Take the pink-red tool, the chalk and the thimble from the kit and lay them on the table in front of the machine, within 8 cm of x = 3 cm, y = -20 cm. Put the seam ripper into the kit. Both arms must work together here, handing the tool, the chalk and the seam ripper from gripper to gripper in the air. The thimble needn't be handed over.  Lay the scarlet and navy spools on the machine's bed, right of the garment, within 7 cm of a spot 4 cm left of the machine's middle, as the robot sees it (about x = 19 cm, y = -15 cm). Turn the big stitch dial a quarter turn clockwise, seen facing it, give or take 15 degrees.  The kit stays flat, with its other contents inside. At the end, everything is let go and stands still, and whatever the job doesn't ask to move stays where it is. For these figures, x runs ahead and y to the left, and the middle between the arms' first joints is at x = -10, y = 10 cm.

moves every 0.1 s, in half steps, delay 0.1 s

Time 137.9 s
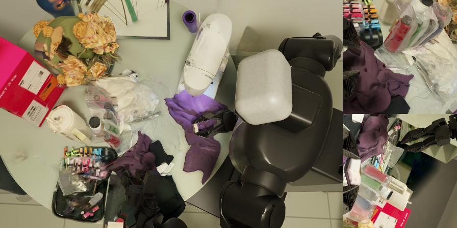C573 R525775316403502477478454586040e644727377 L460777272469573561589545491035e545711177

R524504509 L477496488492506502500
R525508511496500495490 L477496488492506502500
R528506514494502496490 L479496488492508502500
R530504514494502496490 L477496486492510502500
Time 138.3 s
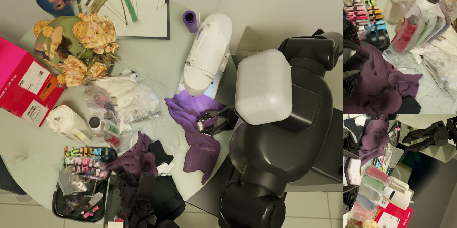C573 R530775319403503477478458588040e646724380 L456777269471577557588545484035e539709177

R531506513494500496490 L474496485492508502500
R530504514 L474494485490508503500
R530508514496500495490 L477496486490508503500
R525506511496500495490e513486502 L480496490492508502500
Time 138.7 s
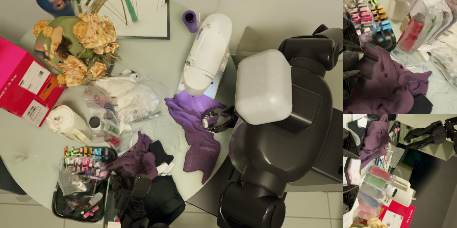C573 R535775321403504477478461589040e647722382 L453778266474580554587544477035e535706176

R525506513496502495490e513486502 L479498488492508502500
R526506517496502495490 L479498488492508502500e478492503
R528508516496502495490 L477498486492508501500e478492503
R527508519496502495490 L477498486492508501500
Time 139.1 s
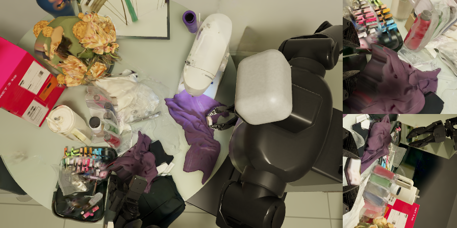C573 R540776325402505479478465591040e649718383 L449779262477584550585542469035e530703176

R528506516494500496490 L474496485490508503500
R527506519494500496490 L479498486490508503500
R524508515 L482498489492508502500
R522508516498502494490 L479500488492508502500
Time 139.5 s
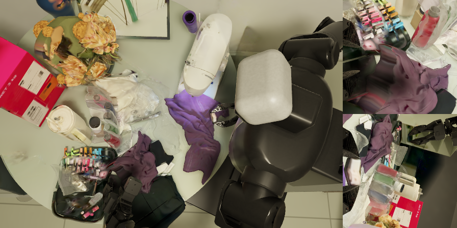C573 R544776328402507479478469592040e650715386 L445779259478586545583541462035e525700177

R523508518496504495490 L479500486492508501500
R525504519496504495490 L479500486492508501500
R526508521496502493490 L477500486492508502500
R526506521496502495490 L479500486492508501500
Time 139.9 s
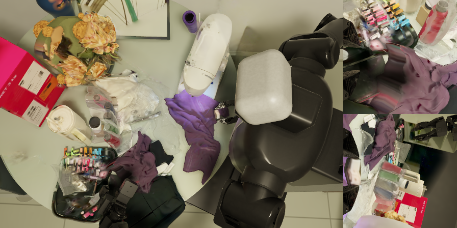C573 R548777332402509482480472594040e651712388 L441780255481589541581538455035e520696178

R524508522496502495490e509484503 L477500486492508501500
R523508518496502495490 L477498486492508502500
R522508522498504492490 L479500486492508502500
R522508522498504492490 L481502485490508501500
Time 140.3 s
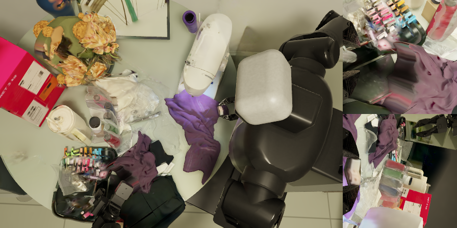C573 R552778336402512484481476595040e651710389 L437781252482592536578535449035e515693179

R520508523498504492490 L479502486490508501500
R520508523496504493490 L478500490492508502500
R522506522496504493490 L478502490494506502500
R522510522498504492490 L477502488494506502500
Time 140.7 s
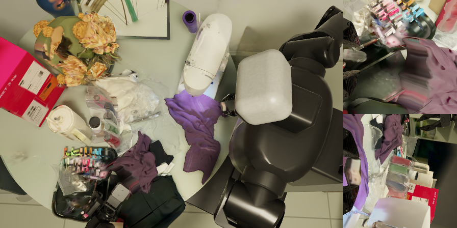C573 R555779341402516487484479596040e651706392 L434782248484594530575531442035e513695181

R522510522498504492490 L475502489494508502500
R516506516 L482498495496506501500
R516508516498502494490 L484500495496504501500
R515512520497504490490 L482504491494506502500
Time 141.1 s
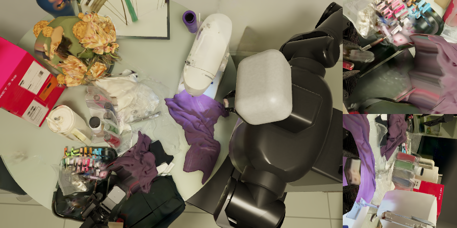C573 R558779345402519489485481597040e651704393 L431783245485595527573529438035e511699184

R518516524497504490490 L480506490494506502500
R519514521497504490490 L478504490494506502500
R520516523496504489490 L477504488494508500500
R519514521496504489490 L477504488494508500500
